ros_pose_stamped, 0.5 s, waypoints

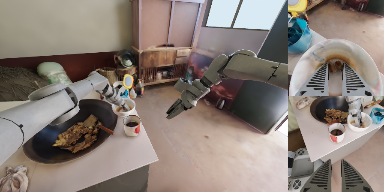R 530 -120 186, 8 52 -85, 99 -15 0, 30. L 770 163 36, 44 -30 -85, -57 -82 1, 44. Base. Camera 46 23 621, 84 0 -55, 0 -100 2
right_pose: {position: {x: 0.5300, y: -0.1200, z: 0.1865}, orientation: {x: -0.730, y: -0.625, z: -0.210, w: 0.180}}
right_gripper: {position: 0.0302}
left_pose: {position: {x: 0.7697, y: 0.1629, z: 0.0356}, orientation: {x: 0.918, y: -0.284, z: 0.263, w: 0.084}}
left_gripper: {position: 0.0437}
base: {forward: 0.0000, left: 0.0000, turn_left: 0.000}

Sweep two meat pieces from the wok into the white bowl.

right_pose: {position: {x: 0.5298, y: -0.1201, z: 0.1863}, orientation: {x: -0.730, y: -0.625, z: -0.209, w: 0.180}}
right_gripper: {position: 0.0323}
left_pose: {position: {x: 0.7696, y: 0.1646, z: 0.0349}, orientation: {x: 0.918, y: -0.283, z: 0.263, w: 0.084}}
left_gripper: {position: 0.0416}
base: {forward: 0.0000, left: 0.0001, turn_left: 0.000}
